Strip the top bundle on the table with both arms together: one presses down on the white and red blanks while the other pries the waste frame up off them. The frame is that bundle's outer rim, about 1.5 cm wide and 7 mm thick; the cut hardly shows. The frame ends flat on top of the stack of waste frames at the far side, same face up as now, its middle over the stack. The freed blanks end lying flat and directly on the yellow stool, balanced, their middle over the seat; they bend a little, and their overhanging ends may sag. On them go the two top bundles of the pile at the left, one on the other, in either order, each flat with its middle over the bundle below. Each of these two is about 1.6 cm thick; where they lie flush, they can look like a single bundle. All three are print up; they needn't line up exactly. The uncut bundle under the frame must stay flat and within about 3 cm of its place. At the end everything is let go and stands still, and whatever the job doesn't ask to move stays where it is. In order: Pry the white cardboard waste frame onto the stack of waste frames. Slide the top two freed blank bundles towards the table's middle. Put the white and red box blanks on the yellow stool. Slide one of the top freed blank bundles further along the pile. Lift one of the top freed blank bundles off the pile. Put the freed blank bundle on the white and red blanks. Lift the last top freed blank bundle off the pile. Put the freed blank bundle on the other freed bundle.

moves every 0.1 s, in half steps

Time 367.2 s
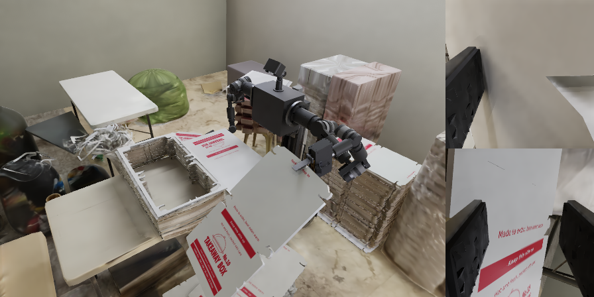C534 R447843773412545483456411494037e512749817 L569679480413524458478403490038e670712539

R483356539490484510500 L494412520
R480350540487484513500 L490398525
R475350541484484516500 L483392532
R471348536481486516500 L476394535
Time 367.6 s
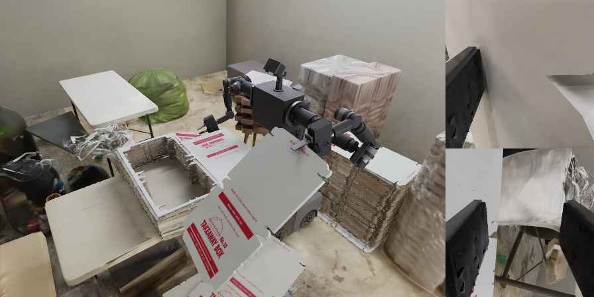C534 R443810781411532469465406502037e503722828 L565657487412523458479403490038e675687543

R463350526485484514500 L465404541498502503490
R457352514488480514500 L459410542
R444354500493474510531 L447424549499506502490e472396548
R436358488500472507531 L437434556499510502490
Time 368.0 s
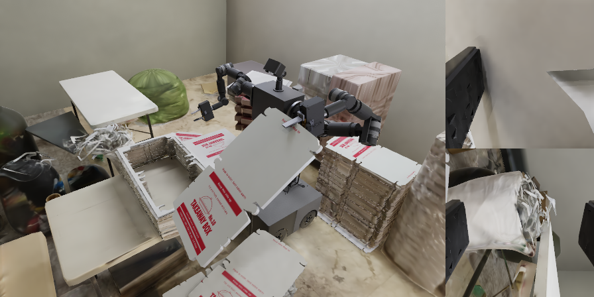C534 R432777782415521452473404505063e490695824 L555639497411521460481402493038e673662554

R429366473507468507509 L430452566502516501490
R422372461510466507500 L426468576500520500490
R436378434507464507500e489396434 L425484577501524498490
R451384408503464507500e503414446 L424492579499526497490
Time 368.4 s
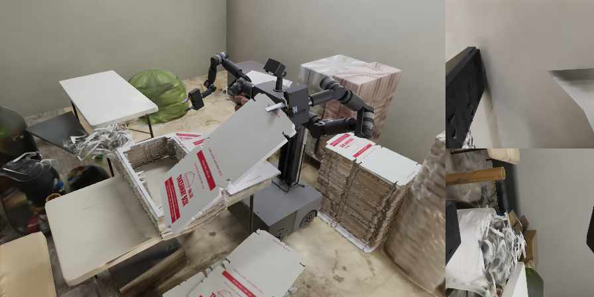C534 R418750771429521433476403495068e483670809 L540632514405521476480402496038e663654556

R473394387495466507500 L426500580501526498490
R490406372491466506500 L426506580501528498490
R504414367487468501500 L426508580501530498490
R513422364486470500500 L426512580501530498490
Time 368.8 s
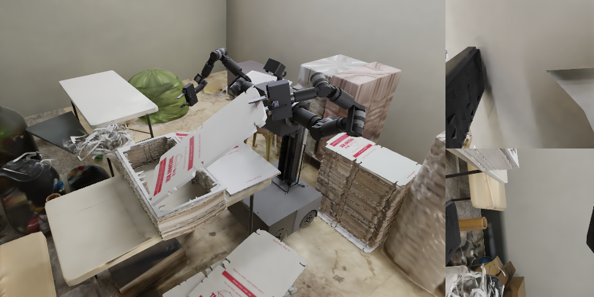C534 R416730743447512416480402499068e483659799 L523633532402522497478402501038e651652554

R522432362484470499500 L427516581501530498490
R527434358483470496500 L430518581501530498490e429518476
R529438358483472493500 L431518579501530498490e422524476
R532442357481472492500 L432524575501530498490
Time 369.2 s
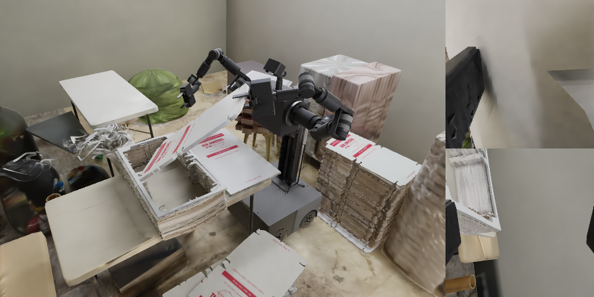C534 R422716712468502405475403507068e480655788 L508636550405522519478403506038e636654551

R538448359480474491500 L440522566501526498490
R542446357481474489500 L451516554502520497490
R548450359482472488500e478498412 L466512540501514498490
R552452361482472488500e478502408 L478508529500512500490e461526490
